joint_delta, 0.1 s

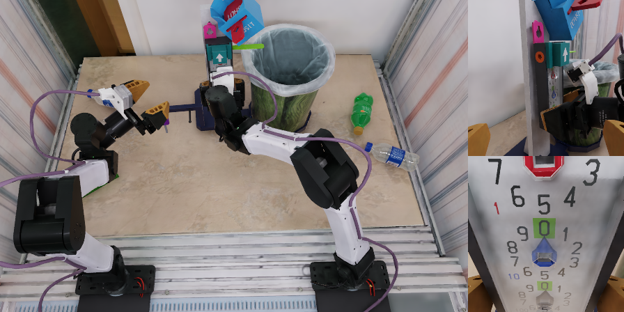R joints 43 122 86 20 38 8, 502 22 205, 97 6 -22, 7 -100 2, 68. L joints 2 88 37 66 51 -14, 391 186 291, 64 -75 16, -76 -65 1, 78. Camera -168 -5 967, 49 0 -87, -2 -100 -1

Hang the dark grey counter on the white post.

R504487506495499499459 L500500500500500500501
